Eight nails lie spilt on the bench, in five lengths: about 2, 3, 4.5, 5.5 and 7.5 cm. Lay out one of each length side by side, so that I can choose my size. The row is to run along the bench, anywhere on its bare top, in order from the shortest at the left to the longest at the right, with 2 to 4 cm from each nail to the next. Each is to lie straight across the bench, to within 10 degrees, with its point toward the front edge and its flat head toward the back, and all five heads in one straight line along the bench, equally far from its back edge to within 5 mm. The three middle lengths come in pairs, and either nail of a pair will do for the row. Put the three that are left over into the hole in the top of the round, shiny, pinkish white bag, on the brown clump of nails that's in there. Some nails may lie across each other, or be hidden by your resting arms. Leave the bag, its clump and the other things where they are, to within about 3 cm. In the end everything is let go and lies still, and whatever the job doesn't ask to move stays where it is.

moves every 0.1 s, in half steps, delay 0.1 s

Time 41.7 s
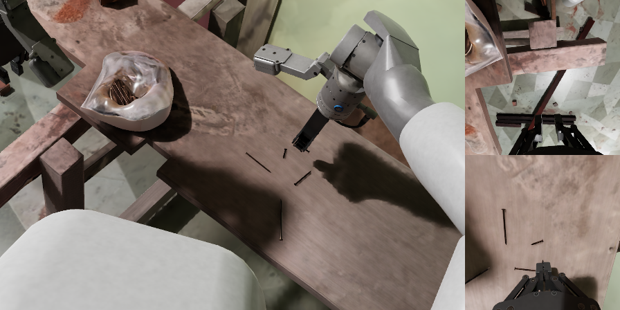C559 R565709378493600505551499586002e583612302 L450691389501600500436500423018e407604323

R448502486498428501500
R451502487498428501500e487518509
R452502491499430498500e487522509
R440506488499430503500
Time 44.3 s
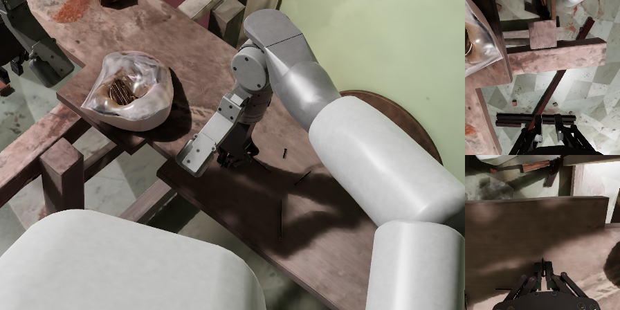C559 R535717371495600493419500559011e567621309 L450691389501600500436500423018e407604323

R501488502
R506480503503484501500
R513474504503470501500
R519474506504452498500
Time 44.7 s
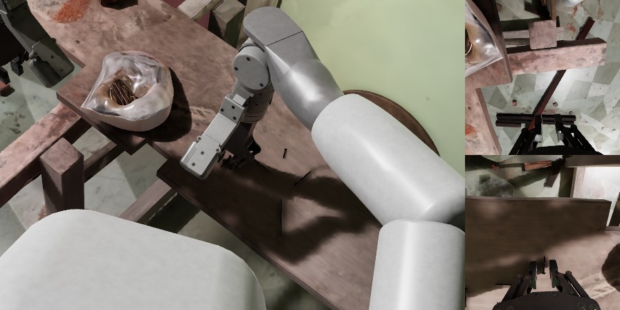C559 R536715371496600493414500551018e567619308 L450691389501600500436500423018e407604323

R523478506504440498500
R523484506504438500500
R526488507504436500500e522508495
R524492503503436501500e533522494
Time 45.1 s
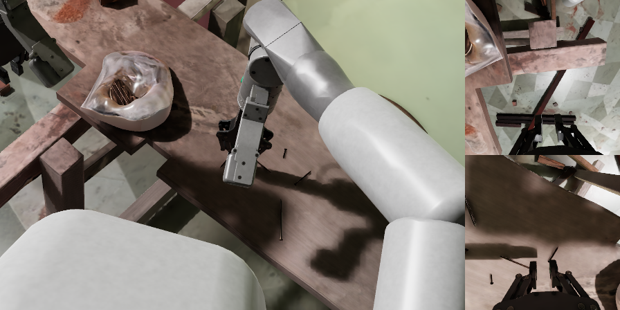C559 R541711372501600495400501509018e568617308 L450691389501600500436500423018e407604323

R512500498501436506500
R512504496501436506500
R536498500504422498500e497454495
R545502495502410499500e513468491
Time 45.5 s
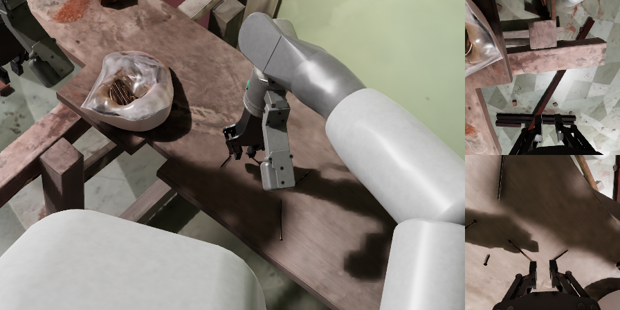C559 R543712374500600499404499473018e570616307 L450691389501600500436500423018e407604323

R542508490500402500500e520476490
R541516483497410499500e520486492
R538522478495420498500e520496494
R527520477492448497500
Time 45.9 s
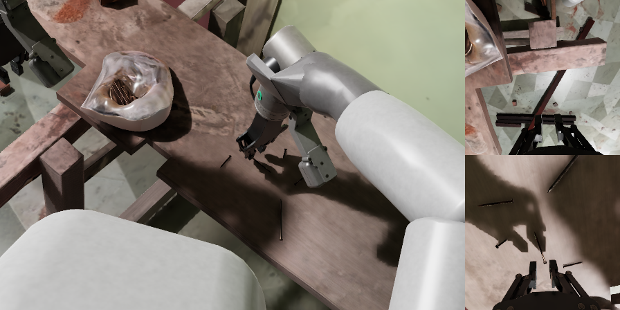C559 R549714375499600503425502434018e572613306 L450691389501600500436500423018e407604323

R511514487496482500500
R500504500e511514499
Re511514499
R494502497
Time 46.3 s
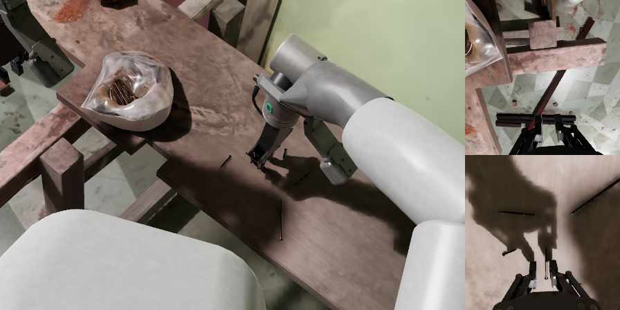C559 R552716373500600501437501423018e574614306 L450691389501600500436500423018e407604323

R496500497
R497500499
hold
hold
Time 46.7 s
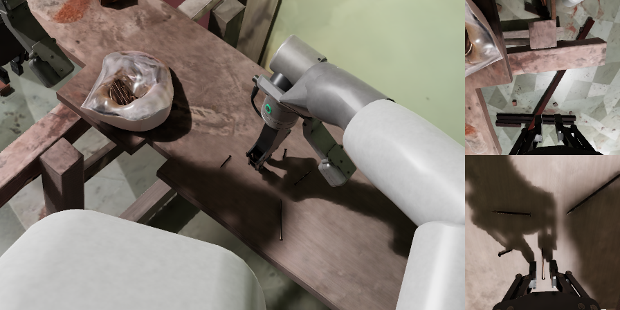C559 R551716373499600500437500423018e574615306 L450691389501600500436500423018e407604323

R499506503500500500495
R500512500500500500495
R497512499500500500494
R497510499500500500495
R497508499500500500495
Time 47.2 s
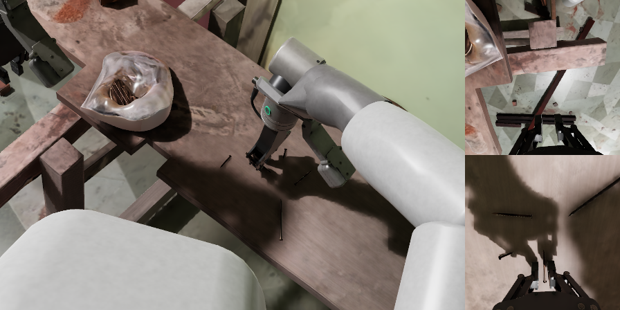C559 R551718373500600501436500423011e574616306 L450691389501600500436500423018e407604323

R497510499500500500495e507518501
R497508499500498500495e509518500
R496508497
R498506496
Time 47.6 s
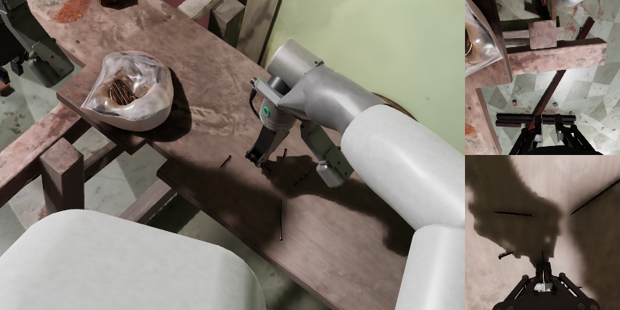C559 R551718374500600501437501423002e575618306 L450691389501600500436500423018e407604323

R498506496
R498504496
R498500496498500501507
R498490496
R499478498
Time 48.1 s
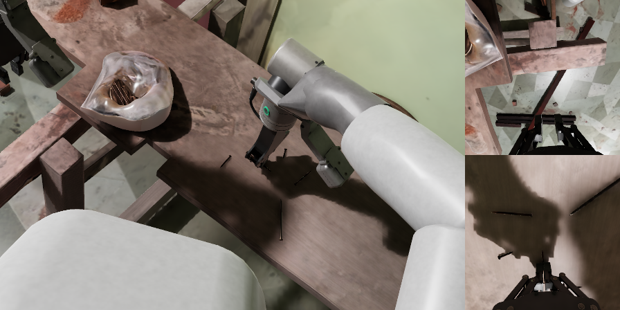C559 R551718373499600501437500423002e575618306 L450691389501600500436500423018e407604323

R503470501
R504470503
R503482501
R501492502
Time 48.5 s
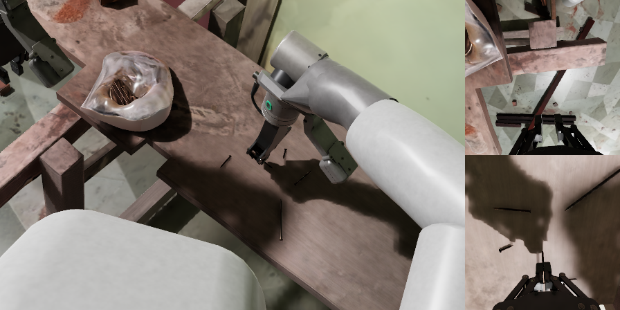C559 R551714373499600500437500422002e576615306 L450691389501600500436500423018e407604323

hold
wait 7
R501498497500510500500
R499496494500520500500
R494494488500538500500
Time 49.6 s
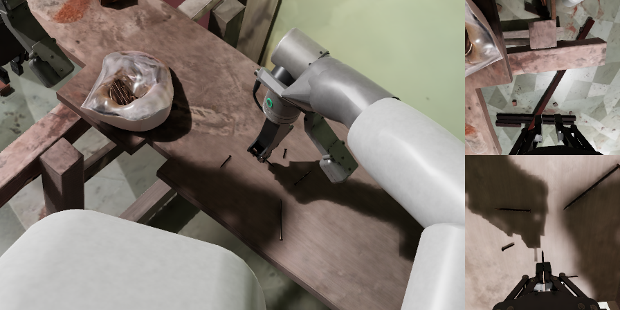C559 R551713373500600501433501426002e576615305 L450691389501600500436500423018e407604323

R490494480498554501500
R487496475497562504500e511488494
R495496478500568500500
R502494474499580498500
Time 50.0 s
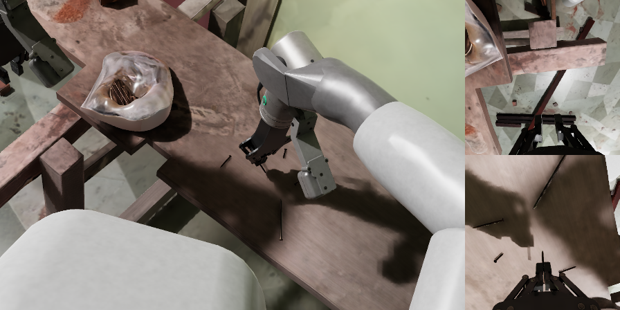C559 R549712370499600501412499453002e579615304 L450691389501600500436500423018e407604323

R501496468499592498500e494446492
R508498462495602496500e497452490
R511500456493610495500e508466489
R510510450490612494500e519484488
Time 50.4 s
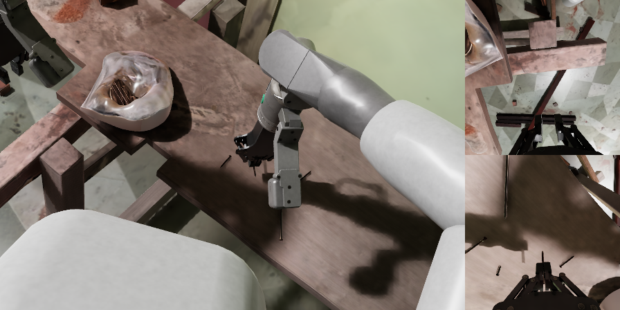C559 R546711369497600504400497493002e580610303 L450691389501600500436500423018e407604323

R509518448491604496500
R503524458492572497500
R501524477497546499500e521522496
R499522489500526500500e517526498
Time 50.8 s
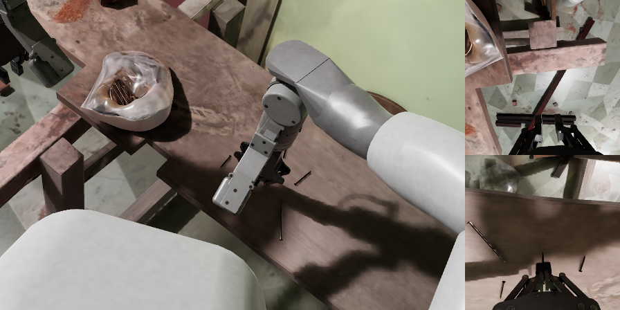C559 R547714362500600501415500552002e582609302 L450691389501600500436500423018e407604323

R494520489498510501500
R497510495
R500506496
R500502496
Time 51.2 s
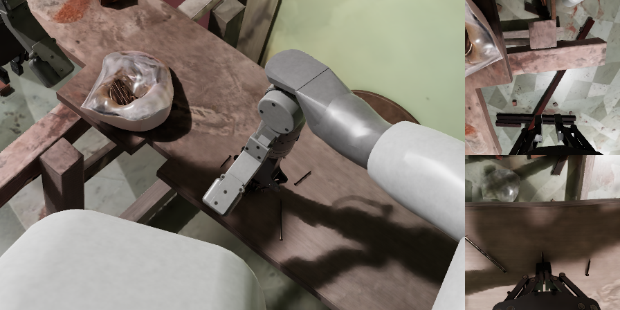C559 R547717361500600501419500559002e584612301 L450691389501600500436500423018e407604323

R500502496
hold
hold
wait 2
R500500500498500501517
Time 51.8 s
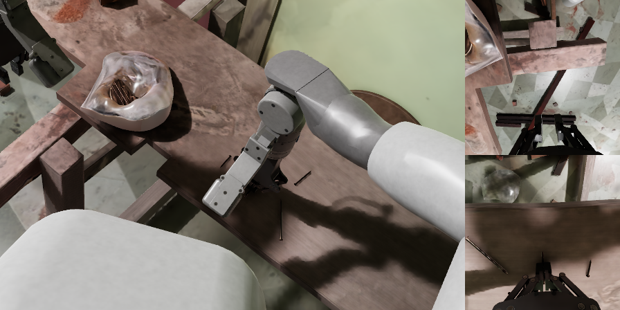C559 R547717361501600501419500559002e584612301 L450691389501600500436500423018e407604323

R500498500498500501517
R500494500500498500512
R501490497
R516480487505480497500
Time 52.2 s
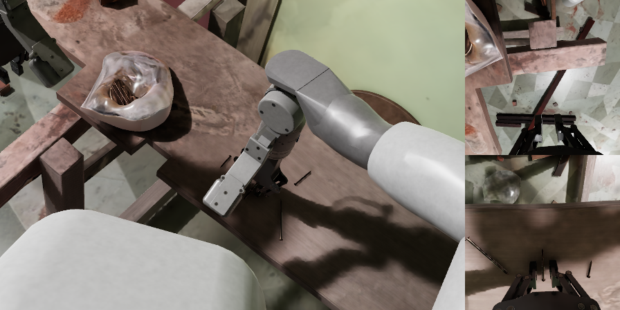C559 R547717360501600500419500559018e585611301 L450691389501600500436500423018e407604323

R528472476511464494500
R541480461515448494500
R549490452517436494500e579484439
R544504450513446495500e576508443
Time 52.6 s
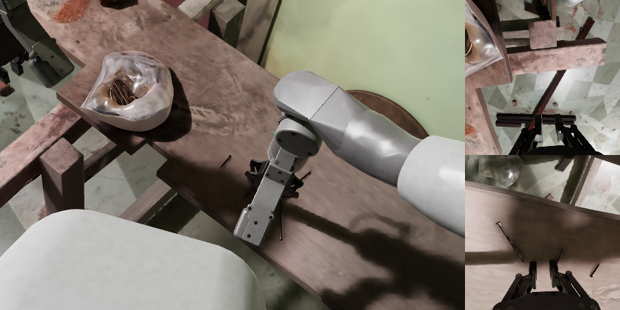C559 R554713355504599511405500531018e592606295 L450691389501600500436500423018e407604323

R526514459510458502500
R515518472504476500500
R510516484500492500500
R502508495e511516494
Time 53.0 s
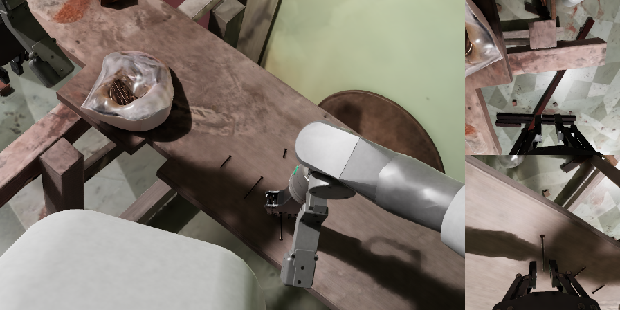C559 R559716349501598518400500505018e603607287 L450691389501600500436500423018e407604323

R503504496e507514496
hold
hold
hold
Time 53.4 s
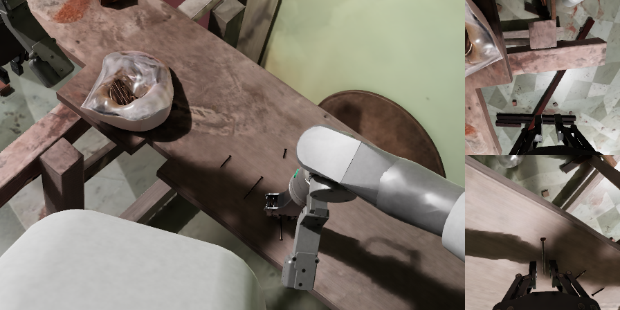C559 R559716348501598518400500505018e604609286 L450691389501600500436500423018e407604323

R500506500500500500495
R501510502500500500495
R500510504500500500494
R500510504500500500495
R501508502500500500495
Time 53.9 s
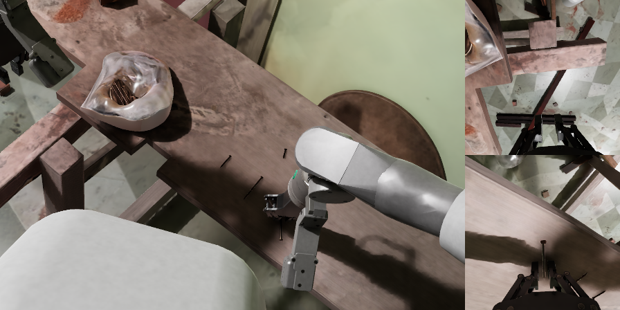C559 R559718349500598518400500504012e604610287 L450691389501600500436500423018e407604323

R502506499499502498495e504516500
R504506498499502498495e506516499
R502506499
R502504499
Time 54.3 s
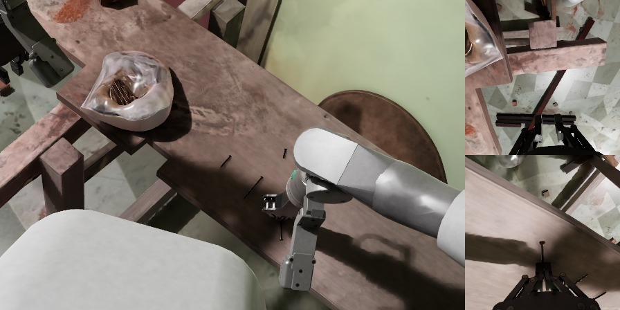C559 R559718349501598518400500505003e604612287 L450691389501600500436500423018e407604323

R502504499
R502502499
R502500499500500500507
R502488499
R502476499
R501470502
R500470504
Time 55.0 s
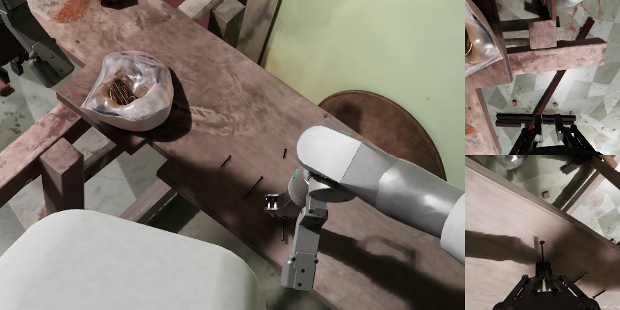C559 R560716348501598517400500505003e605611286 L450691389501600500436500423018e407604323

R499480503
R497488504
R498494501
R499494503
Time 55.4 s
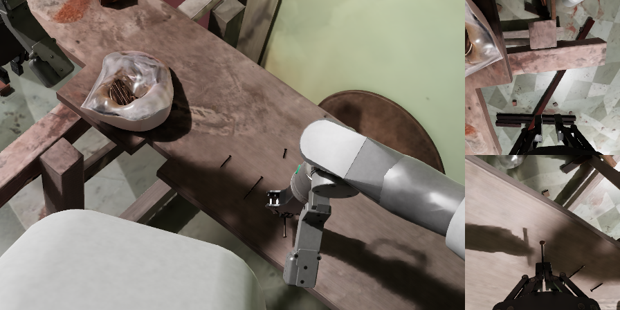C559 R560714348501598518400500505003e605609285 L450691389501600500436500423018e407604323

R499494503
R499494503
R499496503
hold
hold
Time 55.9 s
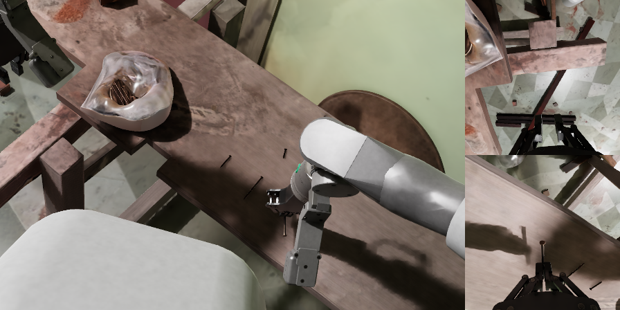C559 R559713349501598518400500505003e605609285 L450691389501600500436500423018e407604323

hold
R498498501500490500500
R498498501500480500500
R496496505500462500500
R496494505500448500500
R494492505500440500500
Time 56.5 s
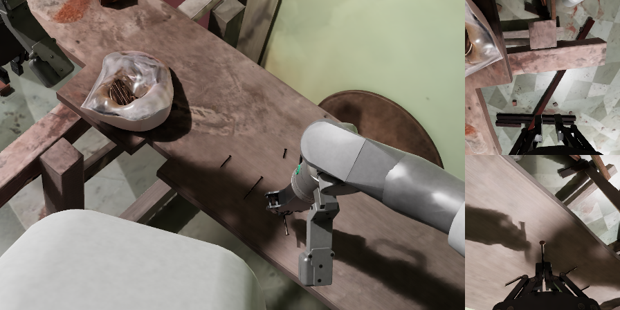C559 R558712349497598518402501482003e605609285 L450691389501600500436500423018e407604323

R493494504498434501500
R492498502498434501500
R492500502498436501500
R491502500498434501500
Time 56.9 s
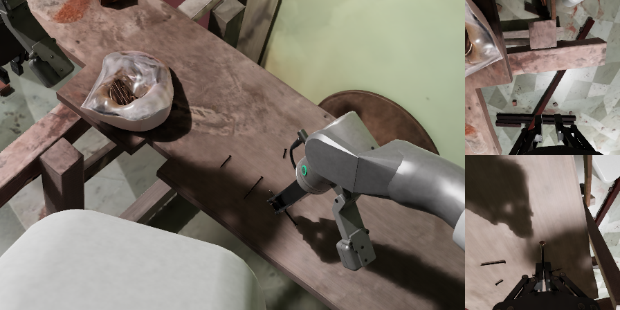C559 R557711350489598515422501437003e606610284 L450691389501600500436500423018e407604323

R492502502498434501500
R497500504499434498500e472466516
R498500505501432497500
R497500504499432498500
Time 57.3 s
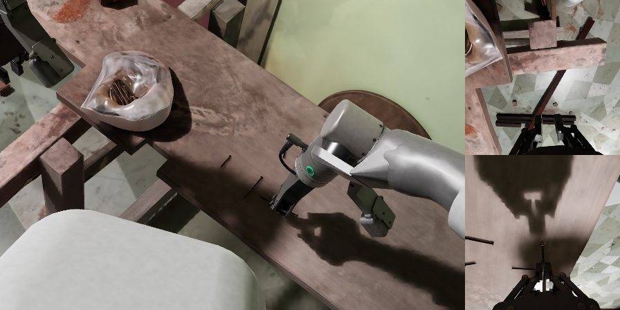C559 R554711351483598507463500407003e602606287 L450691389501600500436500423018e407604323

R497500504499432498500
R498502505500432500500e482504518
R498504505500434500500e481508519
R493510504500434500500
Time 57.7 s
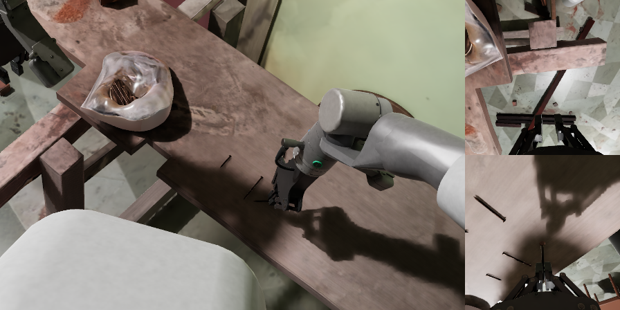C559 R554710352482598498513501401003e597604291 L450691389501600500436500423018e407604323

R495514503499432498500
R496520500497432499500
R496524500499432498500e455502530
R496524500499444498500e452496529
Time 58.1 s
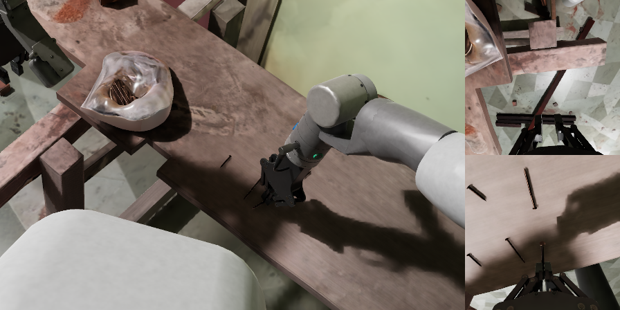C559 R552713352485598490560501420003e591606296 L450691389501600500436500423018e407604323

R502522504498454496500
R505516504499472498500
R505514502501488497500
R505506502
